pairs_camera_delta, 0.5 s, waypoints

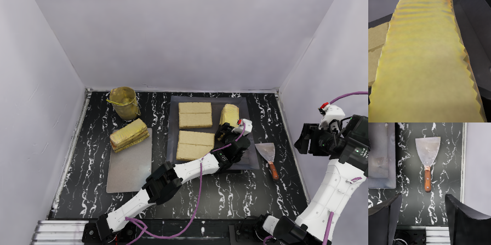R 428 74 745, -2 -20 98, 100 2 2, 59. L 204 28 993, 11 -73 67, 94 30 17, 67. Camera 985, 3 -53 -85

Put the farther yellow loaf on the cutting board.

R: position x=+1 y=+1 z=+0 rotation rx=+0.3 ry=-0.1 rz=-0.6 grip=+1 | L: position x=-10 y=-24 z=-49 rotation rx=+1.0 ry=+1.3 rz=-1.0 grip=-4
